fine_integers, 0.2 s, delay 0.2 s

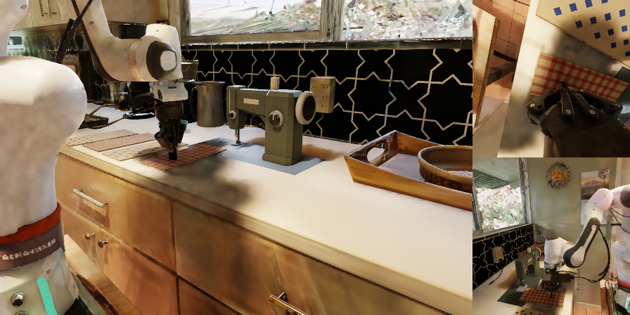R 420 236 17, 4 3 -100, 89 45 5, 0. Camera -74 -563 293, 65 70 -29, 73 -68 0
41966,23604,1651,16380,26578,721,26

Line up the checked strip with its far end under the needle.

44918,23234,1057,15507,24661,-1551,0
